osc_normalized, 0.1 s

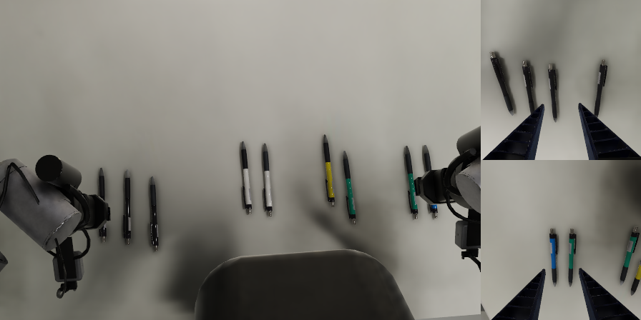R 273 -346 78, -1 0 -100, 0 100 0, 49. L 273 284 79, 0 0 -100, 0 100 0, 49. Camera 130 16 1138, 21 -2 -98, -8 -100 0

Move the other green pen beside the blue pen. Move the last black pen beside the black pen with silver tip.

done
